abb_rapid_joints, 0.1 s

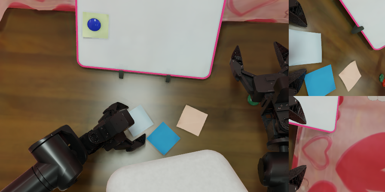R joints 21 -9 -6 -137 -8 38 8, 478 -236 223, 94 14 -30, 16 -99 2, 92. L joints 14 41 -33 -127 13 46 -9, 277 63 0, 38 -53 -76, -81 -58 0, 92. Camera 161 35 1122, 17 1 -99, 6 -100 0
T_ROB_R: MoveAbsJ [21.2,-8.9,-5.5,-137.0,-8.5,37.6,8.2], vmax, fine, tool0;
T_ROB_R: g_MoveTo 92.4;
T_ROB_L: MoveAbsJ [13.8,41.0,-33.4,-126.6,13.2,46.2,-9.1], vmax, fine, tool0;
T_ROB_L: g_MoveTo 92.3;

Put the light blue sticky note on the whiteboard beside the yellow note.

T_ROB_L: MoveAbsJ [13.7,40.9,-33.3,-126.3,13.3,45.6,-9.4], vmax, fine, tool0;
T_ROB_L: g_MoveTo 82.4;
